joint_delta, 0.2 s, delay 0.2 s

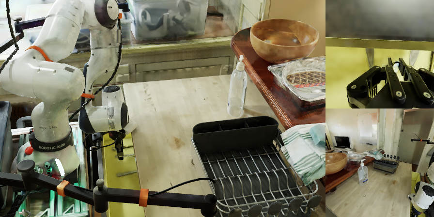R joints 65 60 -18 -142 -30 206 85, 227 248 -168, 3 -1 -100, 4 100 0, 17. Camera 139 -1070 1007, 17 80 -58, 98 -20 0

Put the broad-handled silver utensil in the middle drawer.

R500499499497502502496483
